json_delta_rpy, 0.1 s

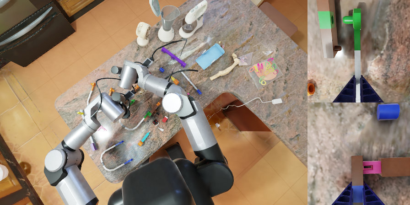R 533 -180 26, 19 -38 -91, -90 -43 -1, 14. L 394 23 48, 5 -10 -99, -90 -43 0, 8. Camera 223 -84 960, 15 -7 -99, -43 -90 0

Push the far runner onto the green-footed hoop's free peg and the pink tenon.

{"right": {"position": {"x": -2.5, "y": -1.2, "z": 0.0}, "grip": 0.00}, "left": {"grip": 0.00}}
